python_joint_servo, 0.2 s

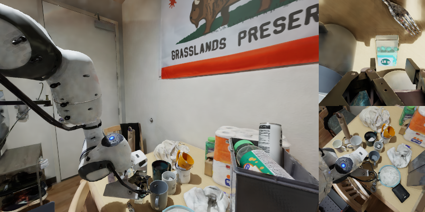R joints -37 29 37 -149 13 194 -61, 518 36 59, 38 20 -90, -62 78 -9, 50. Camera 248 -463 534, 62 77 -12, 78 -63 0
arm.servo_j([-0.650, 0.503, 0.653, -2.592, 0.229, 3.386, -1.061])
arm.gripper.move(0.050)

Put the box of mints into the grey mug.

arm.servo_j([-0.631, 0.524, 0.635, -2.581, 0.231, 3.397, -1.066])
arm.gripper.move(0.055)
